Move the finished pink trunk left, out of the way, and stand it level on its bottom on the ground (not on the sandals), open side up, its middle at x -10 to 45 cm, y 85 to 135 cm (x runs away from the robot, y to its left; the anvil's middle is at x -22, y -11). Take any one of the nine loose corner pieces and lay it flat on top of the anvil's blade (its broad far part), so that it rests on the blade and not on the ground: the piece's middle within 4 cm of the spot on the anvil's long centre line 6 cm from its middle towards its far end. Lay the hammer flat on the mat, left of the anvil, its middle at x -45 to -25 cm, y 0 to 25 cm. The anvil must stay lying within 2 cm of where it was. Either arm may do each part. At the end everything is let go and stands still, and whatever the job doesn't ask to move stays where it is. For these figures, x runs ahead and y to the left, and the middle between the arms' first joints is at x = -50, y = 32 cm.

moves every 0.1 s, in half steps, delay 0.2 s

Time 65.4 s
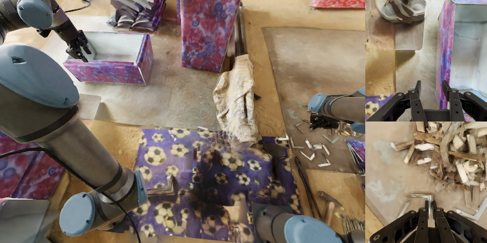C564 R681701335500600500583500444012 L380627403500600507506493600050

R447418473495448506490
R420424458493440507490
R390454440493432507490
R381478437493434507490
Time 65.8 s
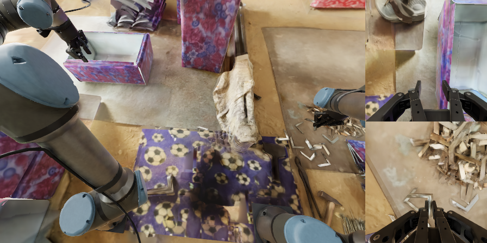C564 R676690331497600497593501462012 L380627403500600507506493600050

R376500433493432507490
R376498433493434507490
R376500433493432507490
R377498432493434507490
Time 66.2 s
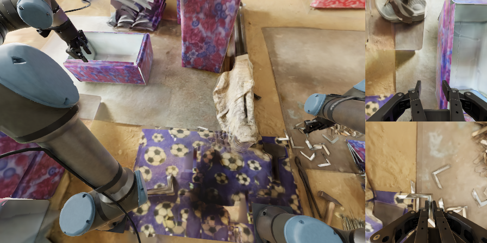C564 R654686320495599491600505504012 L380627403500600507506493600050

R382504436493436507490
R385510436493440507490
R418538455495462503490
R446562472498484501490
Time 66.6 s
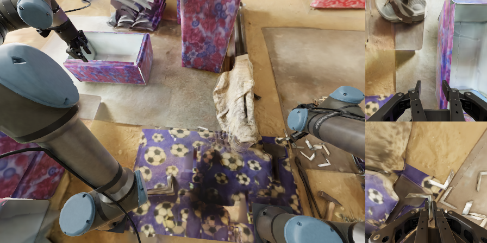C564 R632686308495599485590511543012 L380627403500600507506493600050

R480562489
R490544492
R499522498
R499516498
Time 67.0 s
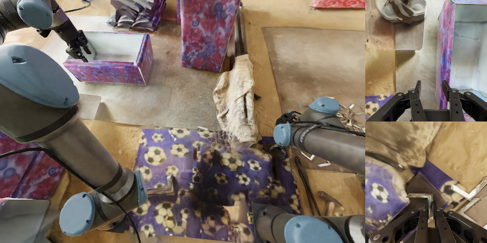C564 R623695303496598483584512553012 L380627403500600507506493600050

R500508500
R499504498
hold
hold
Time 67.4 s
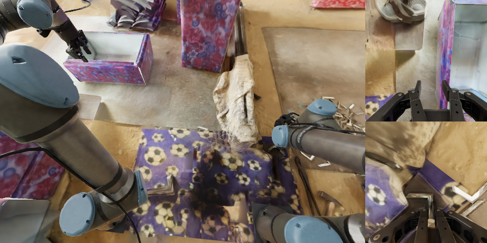C564 R623698303496598483584512553012 L380627403500600507506493600050

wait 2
R500500500500498500515
R500500500500498500515
R500500500500500500515
R500500500500500500508
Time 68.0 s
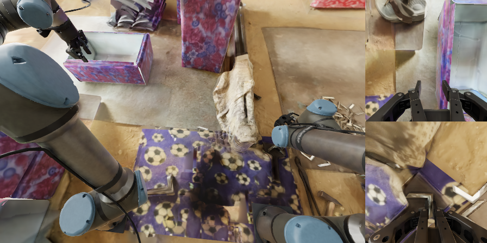C564 R623698303496598483584513553015 L380627403500600507506493600050

hold
hold
R505472497500506500500
R507442493502510499500
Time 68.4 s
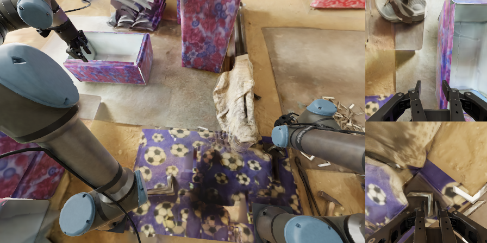C564 R623698303496598483584513553026 L380627403500600507506493600050

R521412464505530497500
R529404436505544494500
R545424400505556494515
R550450390505556494515
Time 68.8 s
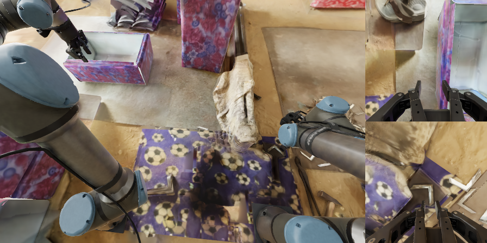C564 R625687299496599484589511544026 L380627403500600507506493600050

R557484378507556495515
R557496378505556494500
R559506374505556494500
R560506376505556494500
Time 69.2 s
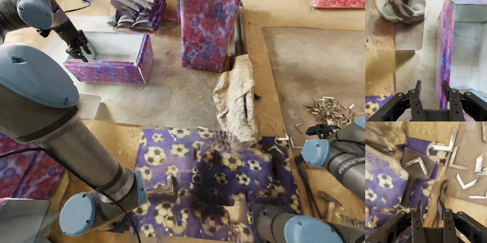C564 R634679278495599490599506510041 L380627403500600507506493600050

R560506376507556493500
R560506376507556493500
R560506376507556493500
R560506376505554494500
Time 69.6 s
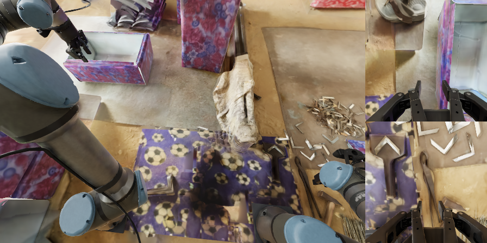C564 R645680256496600495597502475041 L380627403500600507506493600050

R549506398504544495500
R538504418503536498500
R519504457502518499500
R507500483502508499500
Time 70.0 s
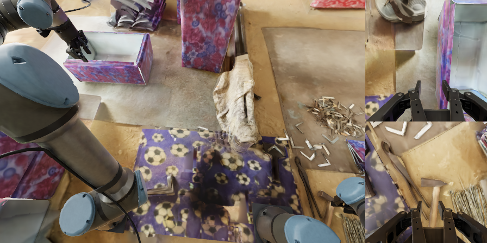C564 R654681235499600499584500446041 L380627403500600507506493600050

hold
hold
hold
hold
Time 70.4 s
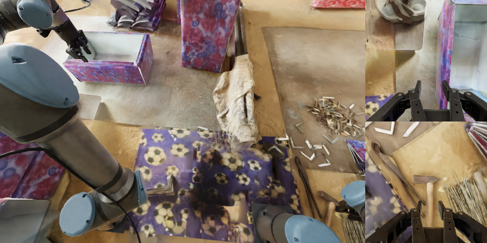C564 R656681232500600500581500441041 L380627403500600507506493600050

R502528499500500500495
R502552499500500500495
R501576497498500501495
R500576500
R499564498
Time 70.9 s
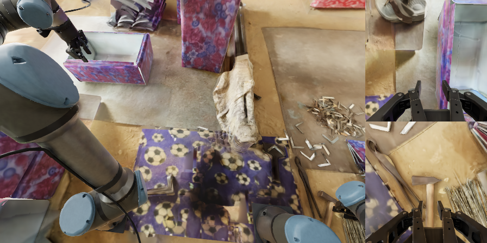C564 R656687232500600500581500442037 L380627403500600507506493600050

R499546498
R500524500
R500516500
R500504500500502500463
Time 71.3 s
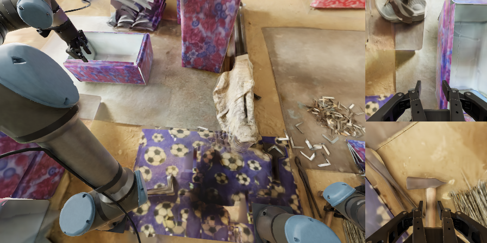C564 R656697231500600500581500442036 L380627403500600507506493600050

R499500498500502500463
R500498500500500500464
R500500500500500500476
R500500500500500500476
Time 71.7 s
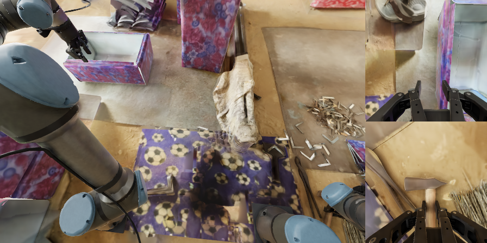C564 R656698231500600500581500441024 L380627403500600507506493600050

R500498500500500500476
R500500500
R502494499
R503490501
